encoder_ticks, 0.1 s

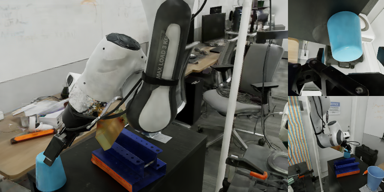R joints 31 31 -18 -135 -30 200 29, 580 206 93, 50 18 -85, -33 94 1, 88. Camera 81 565 475, 51 -78 -36, -83 -55 0
2397,2399,1847,512,1709,4327,2380,88

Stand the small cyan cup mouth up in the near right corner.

2409,2524,1844,611,1751,4369,2379,88
